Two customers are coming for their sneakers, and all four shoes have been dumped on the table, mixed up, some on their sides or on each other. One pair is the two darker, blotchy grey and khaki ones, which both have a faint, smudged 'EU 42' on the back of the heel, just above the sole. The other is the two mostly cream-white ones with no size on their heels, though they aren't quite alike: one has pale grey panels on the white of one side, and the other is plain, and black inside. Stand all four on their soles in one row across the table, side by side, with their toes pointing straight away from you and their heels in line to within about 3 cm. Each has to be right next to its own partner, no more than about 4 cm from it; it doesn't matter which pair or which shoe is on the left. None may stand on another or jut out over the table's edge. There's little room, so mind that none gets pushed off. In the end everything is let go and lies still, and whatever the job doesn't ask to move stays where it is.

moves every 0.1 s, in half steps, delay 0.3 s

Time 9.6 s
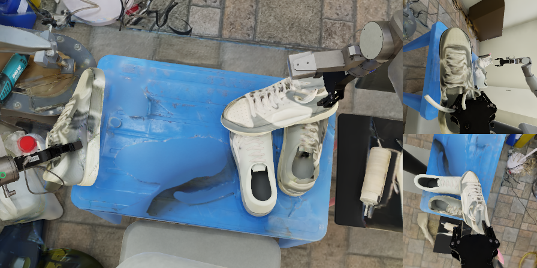C576 R565769341477597499490498600058e594676267 L429778313581542541546411499019e388709217

R486550495
R486546495
R486542495
R490526495
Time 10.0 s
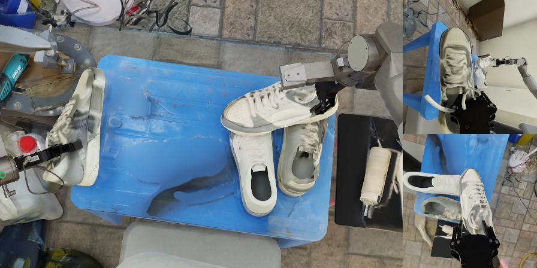C576 R562779340477597499490498599058e591680268 L429778313581542541546411499019e388709217

R494514497
R498504498500498502460
R498500496500498502460
R499496494500500500460e508488501
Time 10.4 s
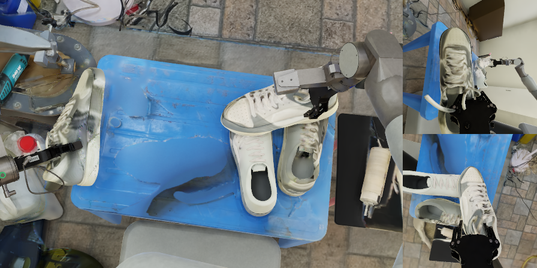C576 R561784340477597499490499599058e588683268 L429778313581542541546411499019e388709217

R501494494500502500469e512484499
R502490496500500500475
R500486500502500500486
R496488498500500502488
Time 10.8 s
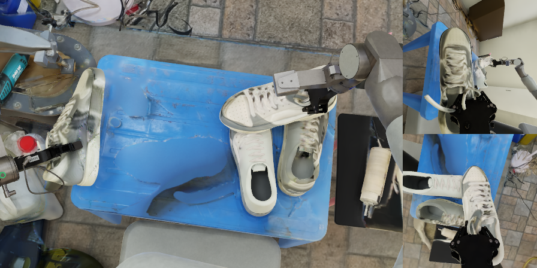C576 R560784338477597498489500599015e588682268 L429778313581542541546411499019e388709217

R494488499502498502488
R496488500502500502488
R498488500
R498490502
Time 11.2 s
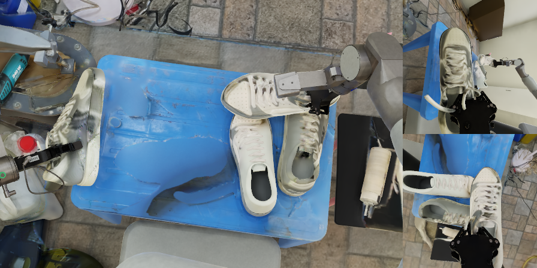C576 R561783337477597498489500599012e590680268 L429778313581542541546411499019e388709217

R495492506
R495494506
R495494506
R494494503
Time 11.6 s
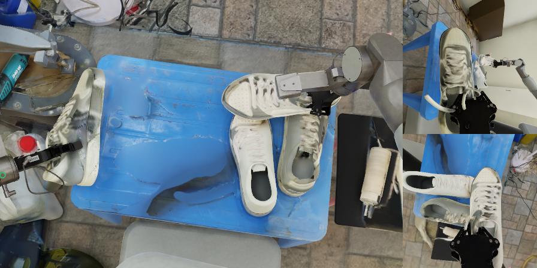C576 R561782337477597498490499599012e592680267 L429778313581542541546411499019e388709217

R494494503
R494496503
R498498504
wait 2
R498482500
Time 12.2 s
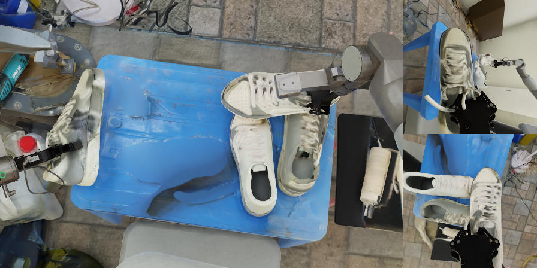C576 R561781337476597499490499599012e592680267 L429778313581542541546411499019e388709217

R500466500
R502444502
R504430502
R502434502
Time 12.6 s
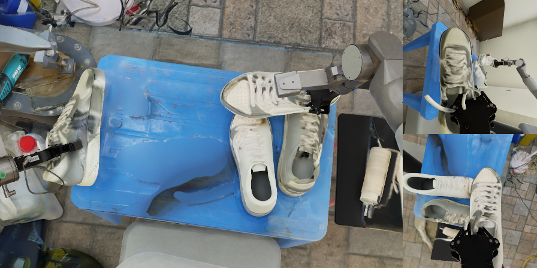C576 R560778337476597499489499599012e593678267 L429778313581542541546411499019e388709217

R502446504
R502474500
R500490500
hold
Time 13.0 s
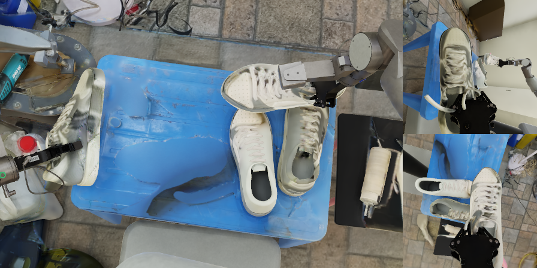C576 R561766337476597499490499599012e597673265 L429778313581542541546411499019e388709217

hold
hold
hold
hold
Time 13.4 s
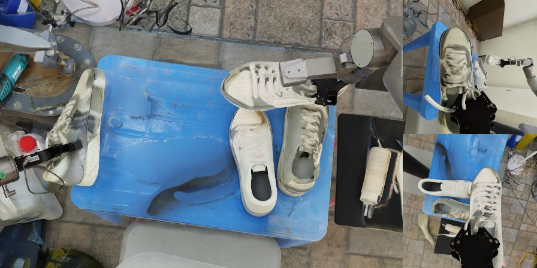C576 R561765337476597499490499599012e598672265 L429778313581542541546411499019e388709217

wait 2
R481500494498510500490
R461500488496520502490
R428500481492532503490
R410502475489542505490
R392502471489546505490
R387502468489550505490
R385504468487550507490
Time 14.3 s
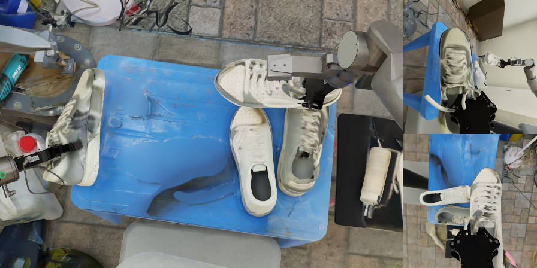C576 R550765334475597500514504599012e597674265 L429778313581542541546411499019e388709217

R385504468487548509490
R398506476487542507490
R410504479489534507490
R431504485491526505490
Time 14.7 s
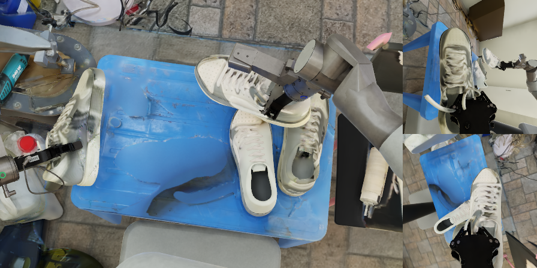C576 R529765329473596502550512586012e593682265 L429778313581542541546411499019e388709217

R445504486493520505490
R457504492496518502490
R458504496496520502490
R448504495494522501490
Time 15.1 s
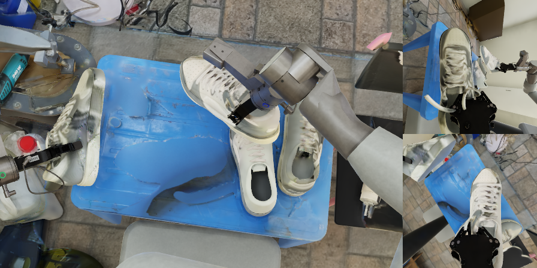C576 R514766326469595501567520572012e586690265 L429778313581542541546411499019e388709217

R442508492494526503490e463524504
R433508491495530506490
R429510491495532506490
R407516487495538510490
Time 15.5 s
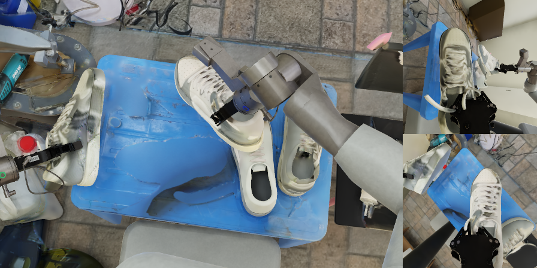C576 R506767325469595503578523558012e581692267 L429778313581542541546411499019e388709217

R391522483499546514490e447538491
R385530480504548519490e450546479
R389538481508546517490
R392558479510544521490
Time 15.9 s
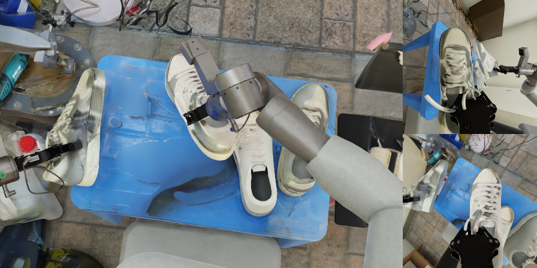C576 R489769325466593512590529532012e571701264 L429778313581542541546411499019e388709217

R390574475512538523490
R416586473508526517490
R435584471505518513490
R463566484503510506490
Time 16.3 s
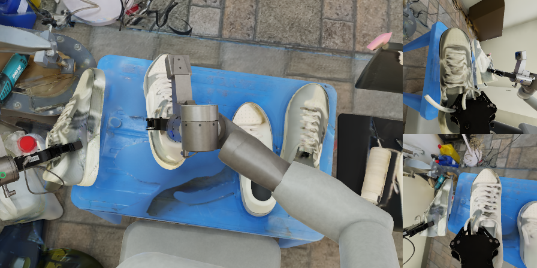C576 R469779324461586533591540505012e561710258 L429778313581542541546411499019e388709217

R479550486
R488536495
R492530497
R494516495
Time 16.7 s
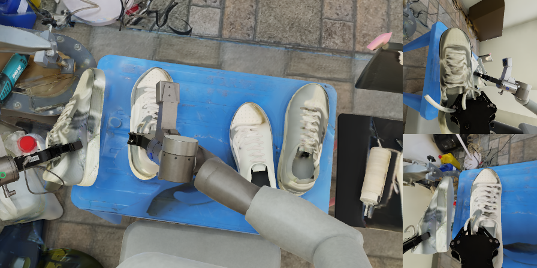C576 R461793321459583539589545499012e552715253 L429778313581542541546411499019e388709217

R496508496
R498504496
R498504496
R499504494
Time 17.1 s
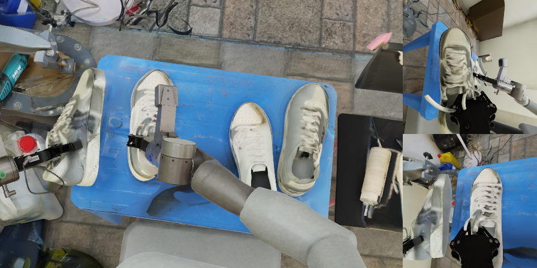C576 R460796321458582539589545499012e550715253 L429778313581542541546411499019e388709217

R499504494
R498504496
R498502496
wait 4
R490500501500500500531
R484498500500500500531
R476496502500500500526
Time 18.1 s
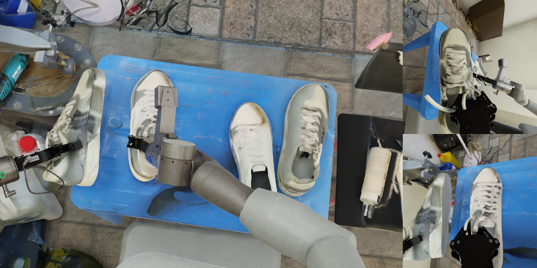C576 R460796321459582539589545499012e549715252 L429778313581542541546411499019e388709217

R477498506500502500508
R494476499
R515456491
R527436489
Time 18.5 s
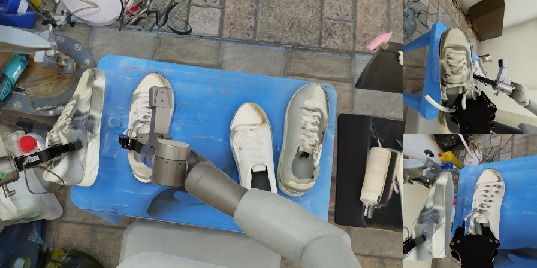C576 R456796320458582538589546499042e548715253 L429778313581542541546411499019e388709217

R527426487
R536414486500500498500
R548410483501498494500
R579442476501496488500
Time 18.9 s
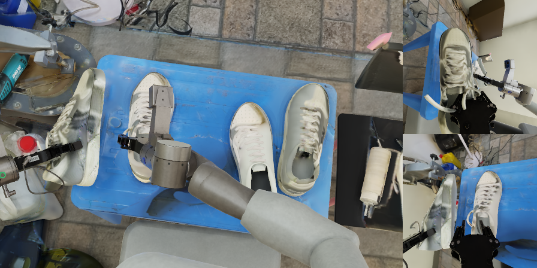C576 R459785318459583539589545499042e554716252 L429778313581542541546411499019e388709217

R606476469500496482500
R625506460496496478500
R619512458498496480500
R621518458498496480500
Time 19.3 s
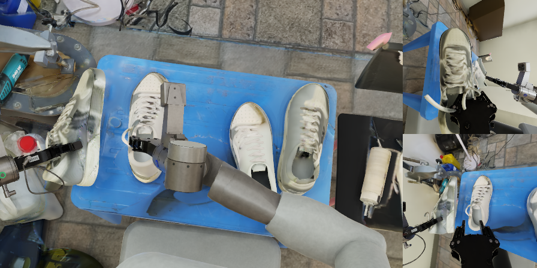C576 R474773312465586537593537501042e567715250 L429778313581542541546411499019e388709217

R621520454496494479500
R621520454496494479500e573484451
R621520454496494479500e570480449
R615522455496496481500
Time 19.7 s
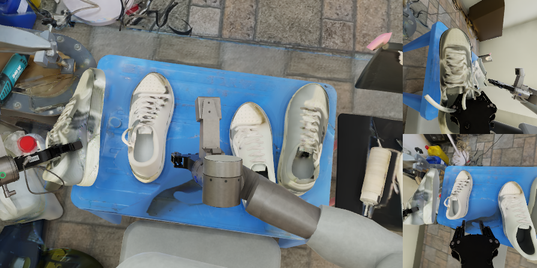C576 R497776303476591534597524504042e582712243 L429778313581542541546411499019e388709217

R613524459496496481500
R588522469497496486500
R565520476497498488500
R533512487499498494500
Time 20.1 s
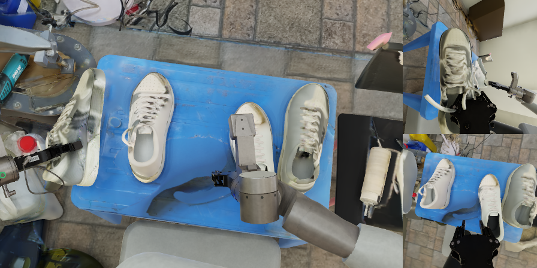C576 R519780294486594530599512508042e595708235 L429778313581542541546411499019e388709217

R514504497
R504500502
hold
hold
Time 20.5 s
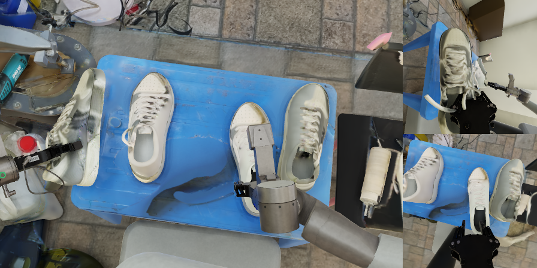C576 R527783290490595529599507509042e600705232 L429778313581542541546411499019e388709217

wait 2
R505520509
R507540515500502498500
R503554514
R495554514
R495552512
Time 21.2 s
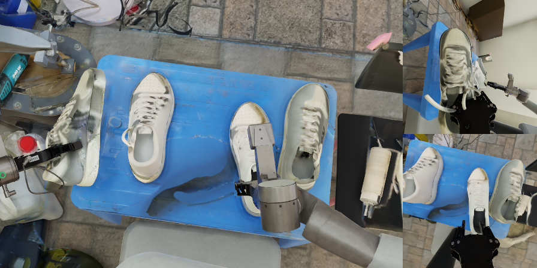C576 R528786292491595529599506509042e599705232 L429778313581542541546411499019e388709217

R495550512
R495544510
R495540510
R495524506500500500460
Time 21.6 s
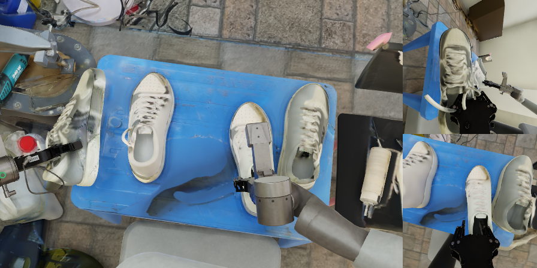C576 R527796295491595529599506508042e596708234 L429778313581542541546411499019e388709217

R498512502500500500460
R498502500500500500470
R504502500500500498487
R504500502500500498487
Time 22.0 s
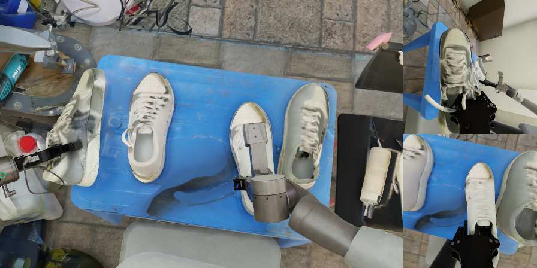C576 R526802296491595529599507509014e593710235 L429778313581542541546411499019e388709217

R504500502500500500488
Re499504492
R502484502
R500468500
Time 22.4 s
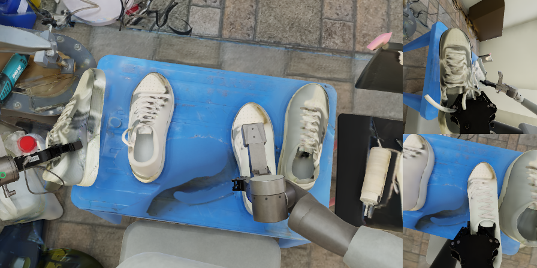C576 R526802296491595529599507509013e593710235 L429778313581542541546411499019e388709217

R496444502
R493428505
R495430510
R495442510
